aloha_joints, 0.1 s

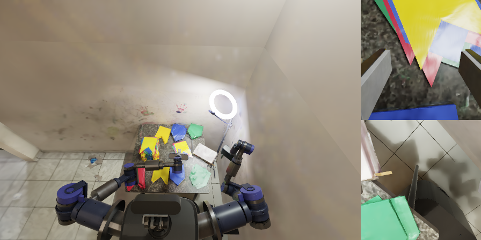R joints 122 -82 -56 -109 -13 139 18, 418 -477 178, 2 0 -100, -71 -70 -1, 90. L joints 35 104 -16 -65 -17 89 -82, 502 -76 116, 52 -5 -85, -9 -100 0, 52. Camera -96 -66 1356, 63 -1 -78, 1 -100 2
[0.614, 1.822, -0.279, -1.128, -0.301, 1.550, -1.436, 0.58, 2.125, -1.431, -0.984, -1.908, -0.234, 2.421, 0.312, 1.00]

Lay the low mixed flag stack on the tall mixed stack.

[0.595, 1.821, -0.272, -1.100, -0.367, 1.527, -1.430, 0.56, 2.125, -1.431, -0.984, -1.908, -0.234, 2.421, 0.312, 1.00]
